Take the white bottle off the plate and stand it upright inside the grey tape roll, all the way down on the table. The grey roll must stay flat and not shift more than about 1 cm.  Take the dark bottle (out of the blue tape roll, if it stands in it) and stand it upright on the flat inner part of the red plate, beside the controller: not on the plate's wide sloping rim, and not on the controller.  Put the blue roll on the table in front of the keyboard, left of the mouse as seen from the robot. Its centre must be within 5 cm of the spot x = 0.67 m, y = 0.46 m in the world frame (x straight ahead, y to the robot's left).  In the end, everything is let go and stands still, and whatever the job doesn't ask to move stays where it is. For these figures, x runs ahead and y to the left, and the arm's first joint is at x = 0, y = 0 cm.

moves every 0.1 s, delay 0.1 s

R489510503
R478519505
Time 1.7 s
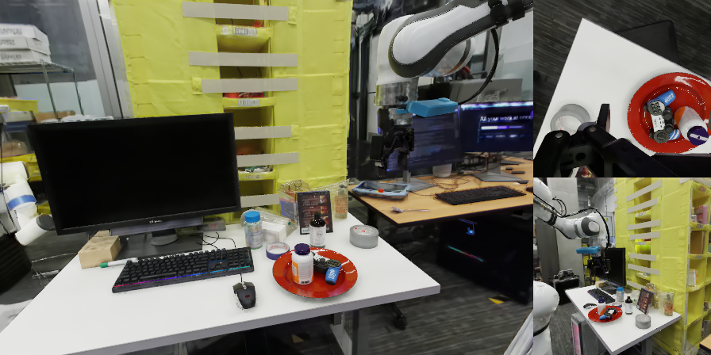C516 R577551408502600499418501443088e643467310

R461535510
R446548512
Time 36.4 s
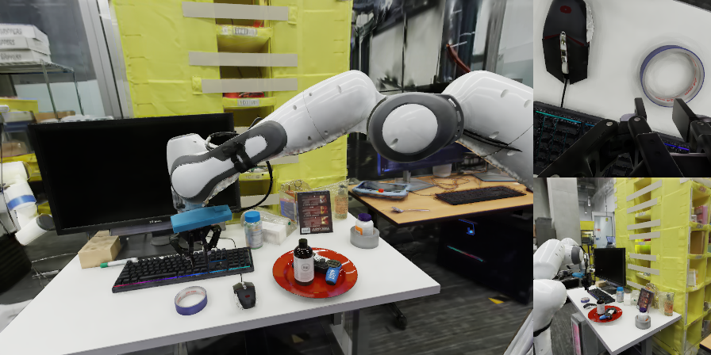C516 R449605407500600500409500457032e558514363

R508499497
R507500497
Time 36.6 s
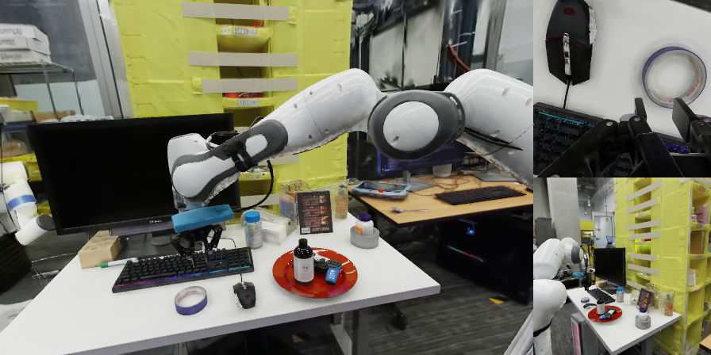C516 R450605407501600500409501458032e559513363

R505503497
R502506497
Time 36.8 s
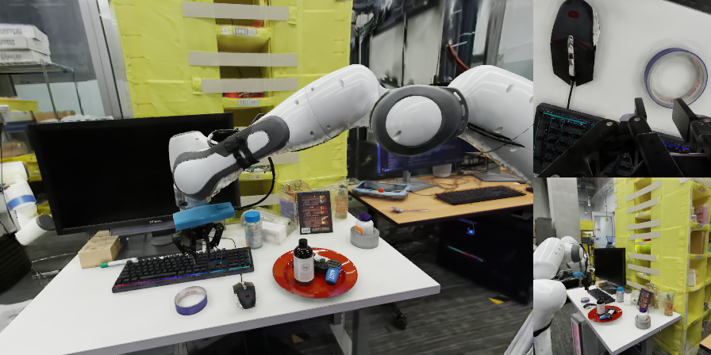C516 R451604407501600500409501458032e560511363

R500506498
R498504499
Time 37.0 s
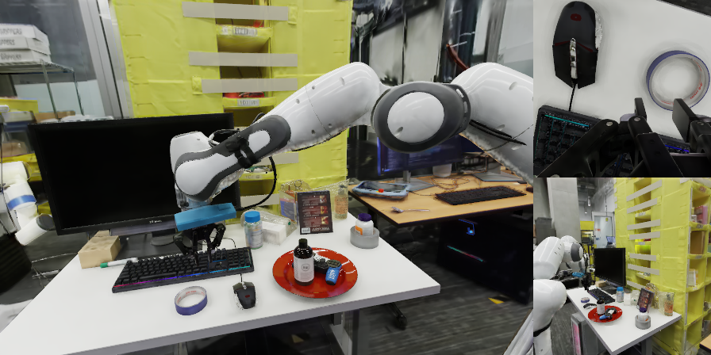C516 R452604407501600500409501458032e560510363

R498501500
R497500500
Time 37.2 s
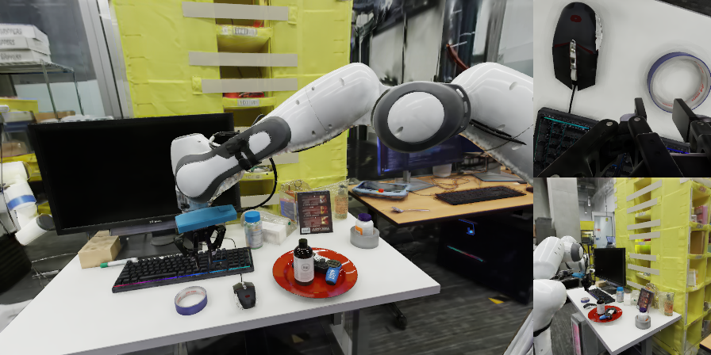C516 R452605407501600500409501458032e560510363

R497499500
R497499500
R498500501
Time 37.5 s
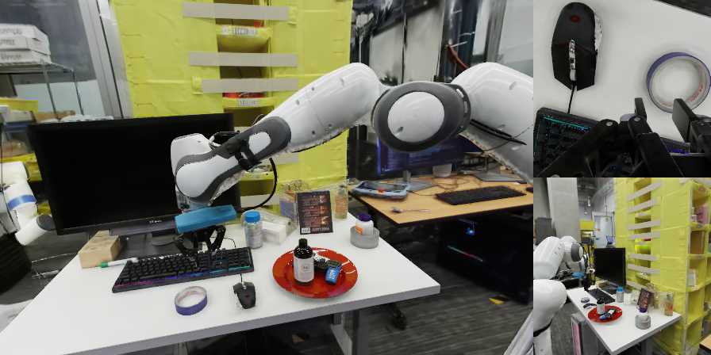C516 R452605406501600500409501458032e560510363

R498500501
R498500502
R498500502
R498500501
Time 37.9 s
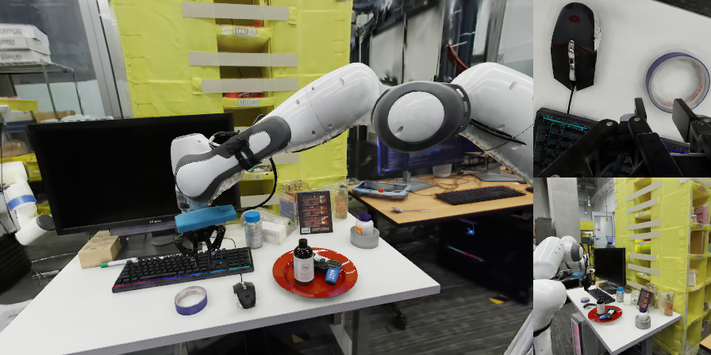C516 R452605406501600499409500458032e560510363

hold
hold
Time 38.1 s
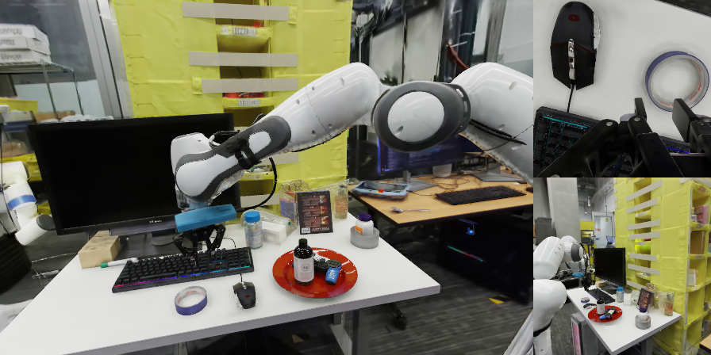C516 R452605407500600499409500458032e560510363

hold
R500502501
R500502501
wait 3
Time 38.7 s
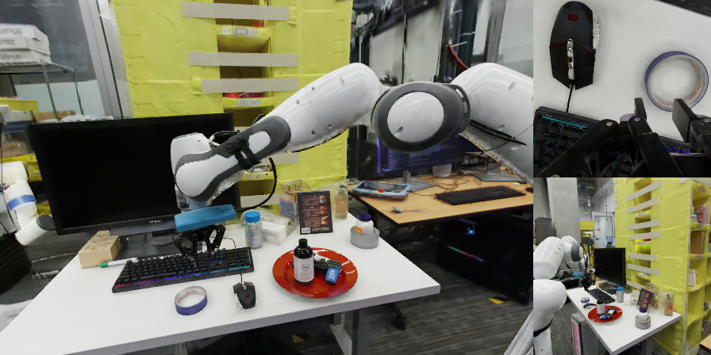C516 R451605406500600499409500458032e560511363

hold
hold
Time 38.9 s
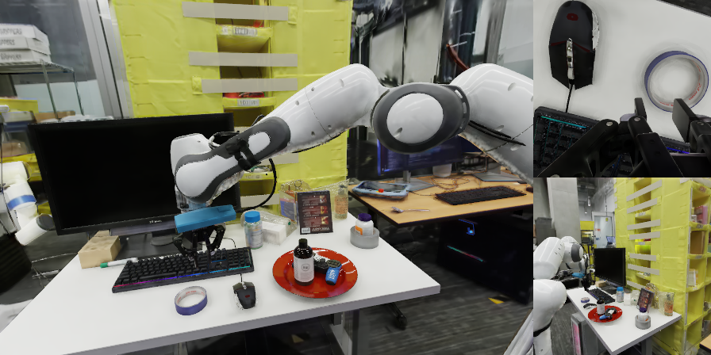C516 R451605407500600499409500458032e560511363

hold
hold
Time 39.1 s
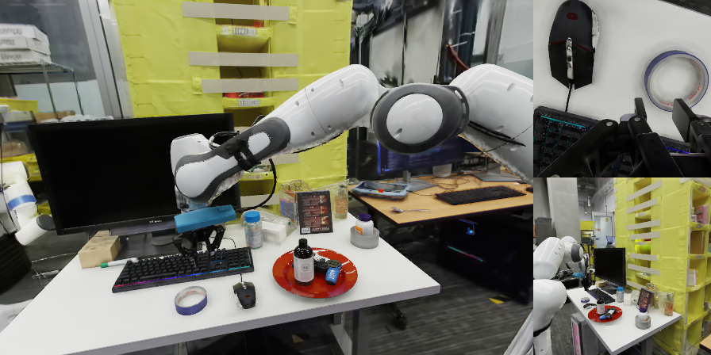C516 R451605407500600499409500458032e560511364

hold
hold
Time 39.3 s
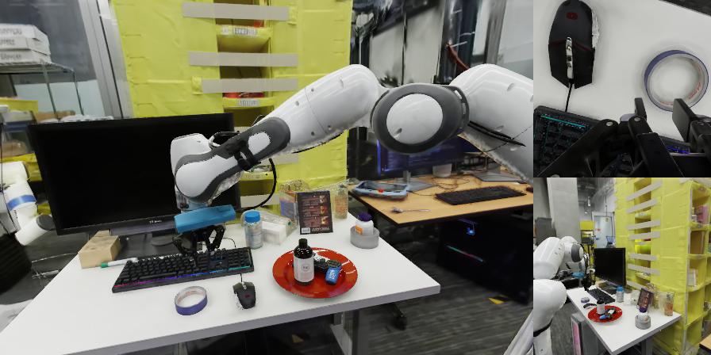C516 R451605407500600499409500458032e560511364

hold
hold
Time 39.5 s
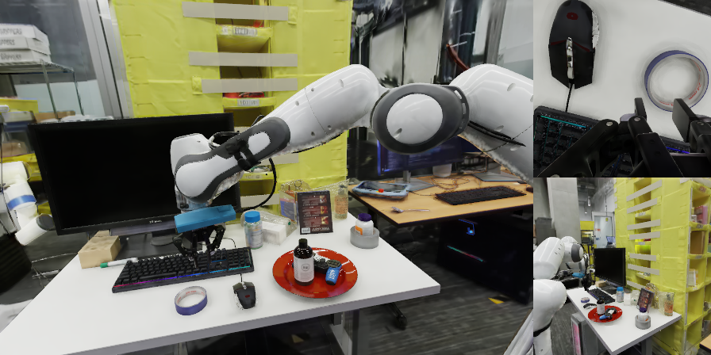C516 R451605407500600499409500458032e560511364

done
